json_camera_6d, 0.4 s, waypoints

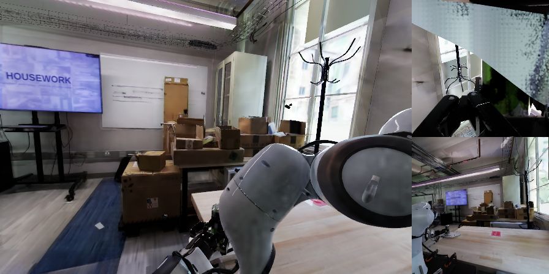R 52 314 606, 55 -24 80, -83 -9 54, 54. Camera 488, 4 -99 -15
{"arm": {"position": [0.052, 0.314, 0.606], "rotation": [0.057, 0.965, 0.255, -0.833, -0.094, 0.545], "gripper": 0.054}}

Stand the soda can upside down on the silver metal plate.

{"arm": {"position": [0.050, 0.320, 0.608], "rotation": [0.054, 0.965, 0.258, -0.837, -0.098, 0.539], "gripper": 0.015}}
